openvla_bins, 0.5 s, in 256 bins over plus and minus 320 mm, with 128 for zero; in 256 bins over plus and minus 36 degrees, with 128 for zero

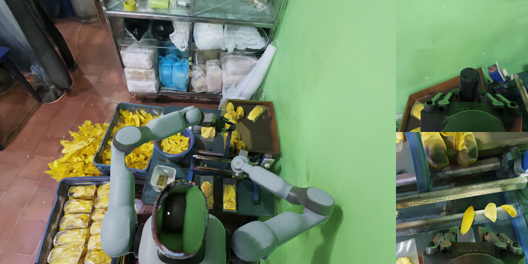R 233 246 1347, 8 29 95, 95 27 -16, 35. L 205 -23 1264, 80 19 56, -14 98 -13, 29. Camera 1387, 3 -56 -83

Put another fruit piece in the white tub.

130 135 146 128 128 129 89 128 128 128 128 128 128 0
